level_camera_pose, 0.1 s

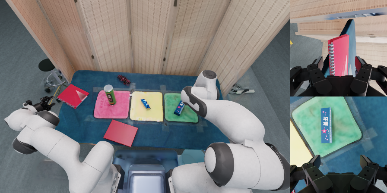R 344 874 518, 3 100 6, 87 0 -50, 80. L -743 1077 650, 45 40 80, 21 -92 34, 65. Camera 1123, 2 84 55, 100 -2 0
R586718380503600506587500450080 L314769413545540580521408534065

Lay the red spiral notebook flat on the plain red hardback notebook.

R586719380503600507587500450080 L314773414547536581518407531065
